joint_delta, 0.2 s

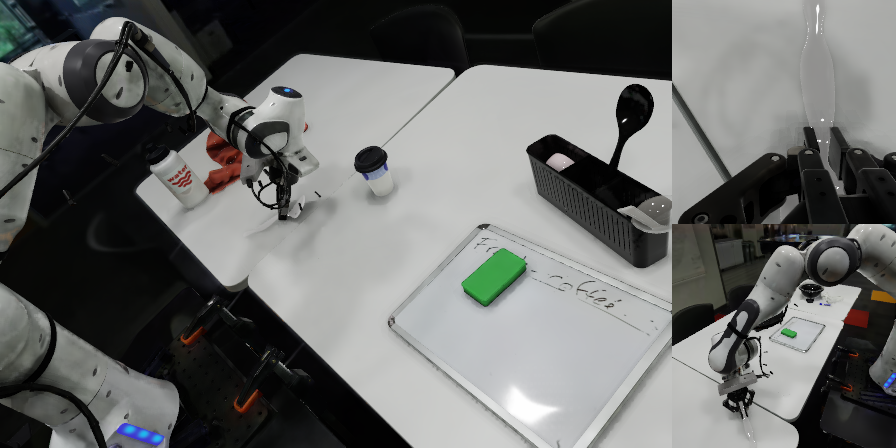R joints 18 59 7 -92 27 132 39, 499 329 10, -39 31 -87, 62 78 0, 15. Camera 211 -624 681, 30 72 -63, 66 -63 -41

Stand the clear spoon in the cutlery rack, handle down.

R507457492464496494514485
